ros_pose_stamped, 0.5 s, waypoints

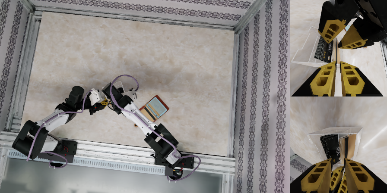R 280 35 77, 27 30 -91, -86 -34 -37, 25. L 250 79 63, 25 -81 -54, -88 -42 23, 7. Camera 55 -150 1451, 18 2 -98, 11 -99 0
right_pose: {position: {x: 0.2803, y: 0.0345, z: 0.0773}, orientation: {x: -0.818, y: 0.537, z: -0.034, w: 0.203}}
right_gripper: {position: 0.0250}
left_pose: {position: {x: 0.2500, y: 0.0793, z: 0.0635}, orientation: {x: 0.770, y: -0.417, z: 0.345, w: 0.337}}
left_gripper: {position: 0.0071}

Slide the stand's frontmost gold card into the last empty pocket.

right_pose: {position: {x: 0.2772, y: 0.0329, z: 0.0663}, orientation: {x: -0.821, y: 0.537, z: -0.032, w: 0.191}}
right_gripper: {position: 0.0246}
left_pose: {position: {x: 0.2581, y: 0.0786, z: 0.0681}, orientation: {x: 0.772, y: -0.411, z: 0.356, w: 0.329}}
left_gripper: {position: 0.0068}
